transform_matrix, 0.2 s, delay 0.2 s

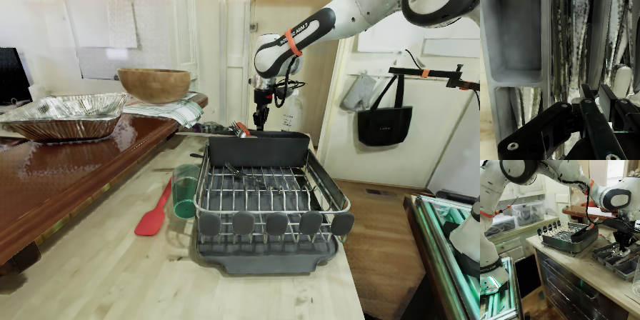R 675 -248 88, 1 1 -100, -2 100 1, 16. Camera 387 614 397, 36 -82 -44, -91 -41 3
matrix: -1.000 -0.020 0.006 0.675 -0.020 1.000 0.007 -0.248 -0.006 0.007 -1.000 0.088; gripper: 0.016

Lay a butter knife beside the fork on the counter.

matrix: -1.000 -0.021 -0.005 0.675 -0.021 1.000 0.003 -0.260 0.005 0.003 -1.000 0.081
